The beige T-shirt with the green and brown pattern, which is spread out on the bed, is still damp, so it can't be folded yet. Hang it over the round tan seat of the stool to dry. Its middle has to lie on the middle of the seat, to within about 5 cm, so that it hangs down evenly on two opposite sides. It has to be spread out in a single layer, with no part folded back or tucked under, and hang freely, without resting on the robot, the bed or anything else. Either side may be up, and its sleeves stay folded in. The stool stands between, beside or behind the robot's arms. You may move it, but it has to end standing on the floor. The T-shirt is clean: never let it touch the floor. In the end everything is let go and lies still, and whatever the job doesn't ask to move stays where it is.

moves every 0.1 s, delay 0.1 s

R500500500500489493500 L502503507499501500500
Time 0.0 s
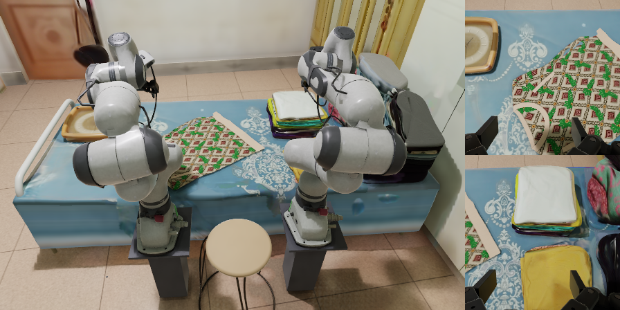C541 R592668550500586551600499502088e580625398 L409670541496587550600501505088e436625391

R500500500500477487500 L505506514499502501500
R499500500500468482500 L507508523499503501500
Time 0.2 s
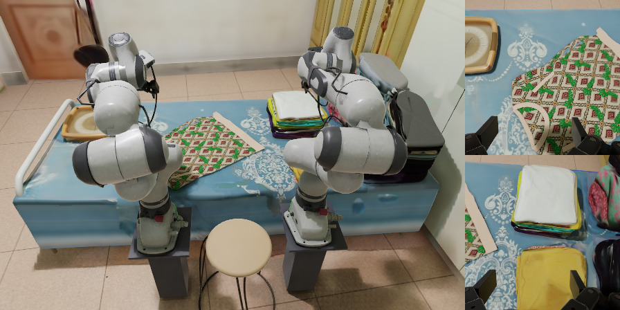C541 R592668550501586551597488519088e583626398 L409671543497587549600502504088e435623394

R500500499500462479500 L508508525499503501500
R500500499500461478500 L508509526498503501495
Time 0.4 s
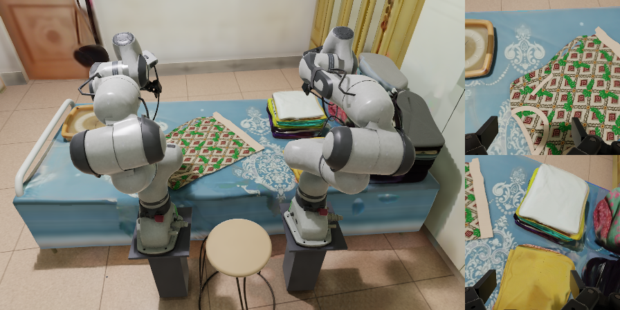C541 R591668550500586551589476540088e587626398 L411673547497587549600502502088e433619397

R501500499500461478500 L509510528498504501495
R501499500500461477500 L509511530498504501495
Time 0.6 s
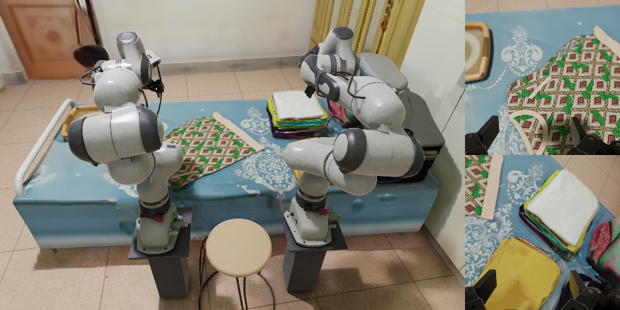C541 R591668550500586551561460568088e595628398 L413676554497588547600504499083e431613405

R501499499500461477500 L509512530498504501500
R501500499499462477500 L509512530498504502500
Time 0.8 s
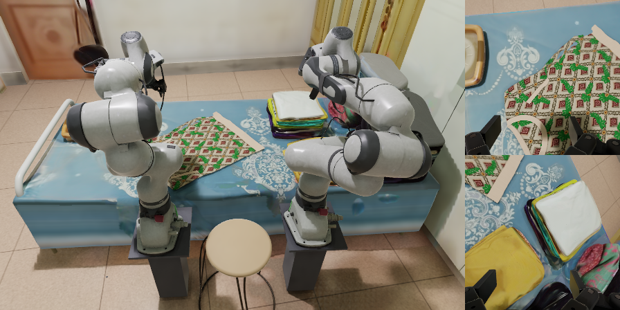C541 R591668550500586551529451582088e602630398 L415678560498589546600504496082e430608412

R501500499499462478500 L509512531498505502500
R500500500500461478500 L509513531498505502495
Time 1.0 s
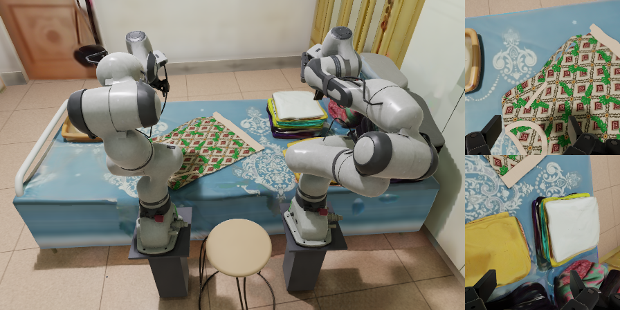C541 R591668550500586551504449586088e606631399 L416681564498590545600506493082e429605418

R501500500500460478500 L509513530498504501495
R487505496499478487500 L509514529498504501494
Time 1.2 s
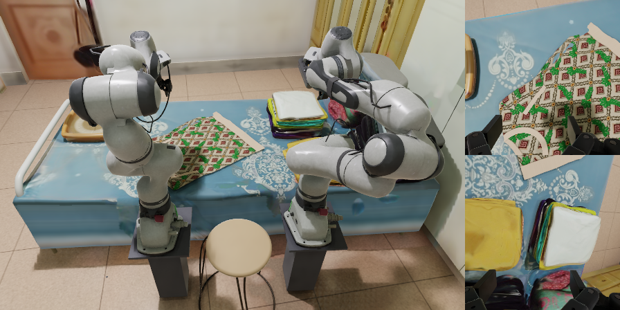C541 R591668550500586551460453579088e614634400 L419684572499590543599507489077e428601428

R473508493498496497500 L508514529498505501500
R466510492 L507512527498505501500
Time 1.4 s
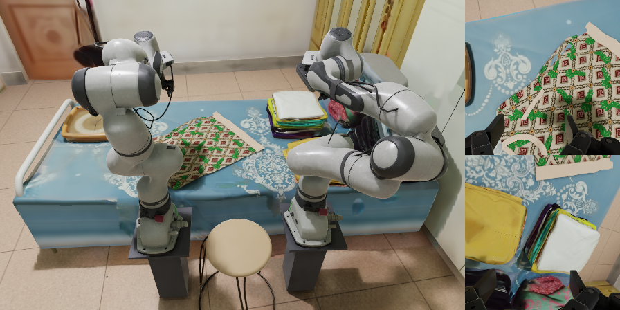C541 R586670548500587550456455578088e616635401 L420688578500591541599507485074e427599436

R468511492498500500500e503497505 L507511524498504501500
R471509493e507497507 L506508519498503501500
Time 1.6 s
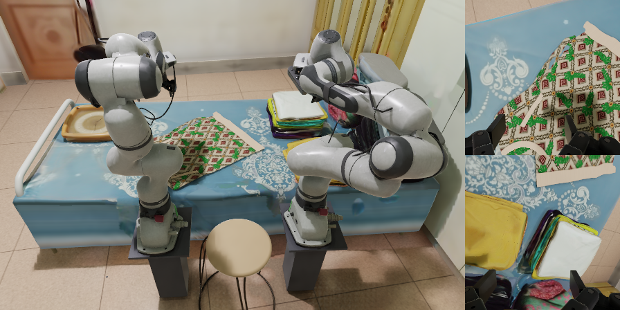C541 R580672547500587549456456578088e617634402 L422690583500592540598508482074e427598443

R469509493497499500493 L506509518499503501495
R469510492497500499493 L505510519499503501495
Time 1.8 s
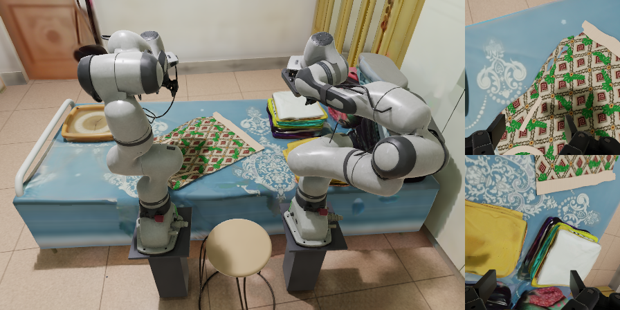C541 R575673545499588548455457578087e618634403 L423691585500592539598508480074e427598447

R467512492497500499495 L505511519499504501500
R480507496 L503506513
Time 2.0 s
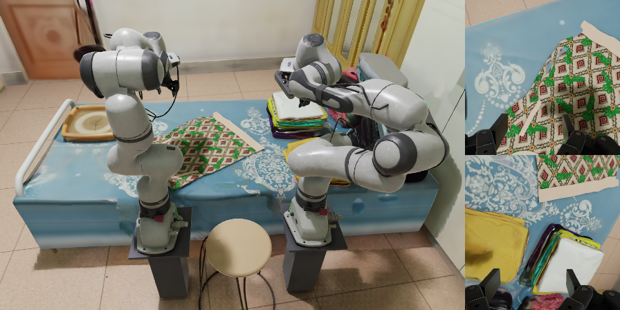C541 R568676544500589546455459579081e618632405 L424694589501592538597509477069e427598451

R481507496 L504506512499502500500
R475509494499500500500 L505508514498503500500
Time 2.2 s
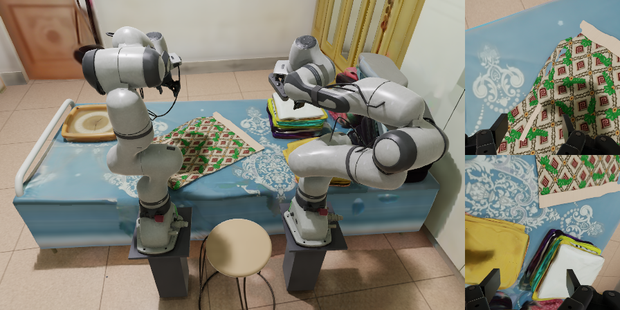C541 R564677543500589545455460580081e618630407 L424695592501593538597509476069e427598455

R464513491497499500500 L507513520498504501500
R478507496e503490513 L503508514
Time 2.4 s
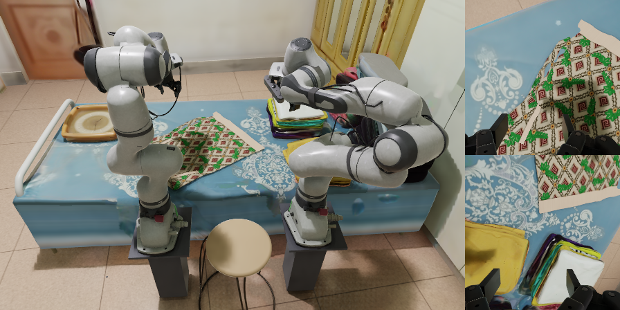C541 R558680541500590544454461580081e618628408 L426697595501593536596509473069e427598459

R481505497499500500494 L503506511499502500495
R475509494499500500494 L504508512499503500495
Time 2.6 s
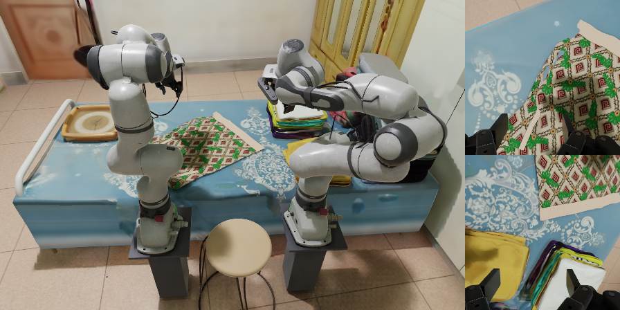C541 R553681540500590543454462580080e618625411 L427699597502593536595509471069e427598463

R465515491497499499500 L506513519498504501500
R480508496 L504509514
